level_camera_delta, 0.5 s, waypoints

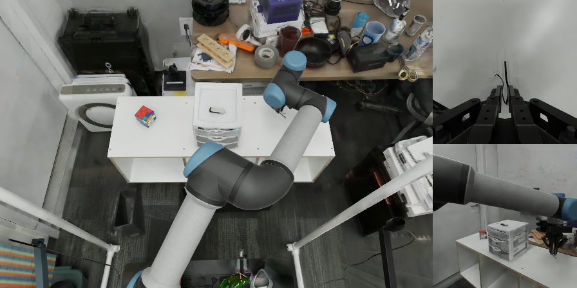R 253 1065 696, 0 100 0, -83 0 -56, 9. Camera 1116, -1 89 45, 100 1 0

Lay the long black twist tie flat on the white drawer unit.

R388363488502484498491
